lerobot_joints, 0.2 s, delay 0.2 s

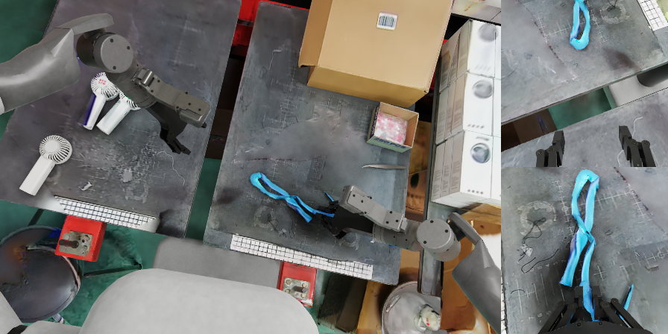R joints 31 82 -72 -109 38 1 33, 292 -202 18, 18 69 -70, 97 -26 0, 10. L joints -96 49 119 -90 -46 3 -58, 388 108 95, -18 -56 -81, -95 31 0, 61. Camera 133 10 867, 27 -4 -96, 17 -98 9
{"right_j1.pos": 30.5, "right_j2.pos": 81.8, "right_j3.pos": -72.1, "right_j4.pos": -108.5, "right_j5.pos": 37.7, "right_j6.pos": 0.7, "right_j7.pos": 33.2, "right_grip.pos": 13, "left_j1.pos": -96.5, "left_j2.pos": 48.7, "left_j3.pos": 118.6, "left_j4.pos": -90.5, "left_j5.pos": -46.3, "left_j6.pos": 3.4, "left_j7.pos": -58.0, "left_grip.pos": 84}

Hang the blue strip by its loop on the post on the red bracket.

{"right_j1.pos": 32.6, "right_j2.pos": 81.0, "right_j3.pos": -70.8, "right_j4.pos": -108.5, "right_j5.pos": 38.3, "right_j6.pos": 4.0, "right_j7.pos": 38.0, "right_grip.pos": 0, "left_j1.pos": -96.5, "left_j2.pos": 48.9, "left_j3.pos": 118.6, "left_j4.pos": -90.5, "left_j5.pos": -46.2, "left_j6.pos": 3.3, "left_j7.pos": -58.2, "left_grip.pos": 85}
